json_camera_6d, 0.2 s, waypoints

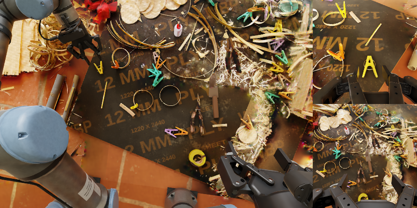R 189 87 330, 11 -47 88, 99 12 -7, 88. L -272 -192 737, 26 66 70, -94 33 3, 50. Camera 763, -6 -1 -100
{"right": {"position": [0.189, 0.087, 0.330], "rotation": [0.073, -0.877, -0.475, 0.991, 0.119, -0.066], "gripper": 0.088}, "left": {"position": [-0.272, -0.192, 0.737], "rotation": [0.211, 0.671, -0.711, -0.942, 0.333, 0.035], "gripper": 0.050}}

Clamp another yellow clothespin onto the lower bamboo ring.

{"right": {"position": [0.189, 0.087, 0.330], "rotation": [0.073, -0.877, -0.475, 0.991, 0.118, -0.066], "gripper": 0.088}, "left": {"position": [-0.274, -0.193, 0.740], "rotation": [0.197, 0.655, -0.730, -0.942, 0.334, 0.045], "gripper": 0.050}}
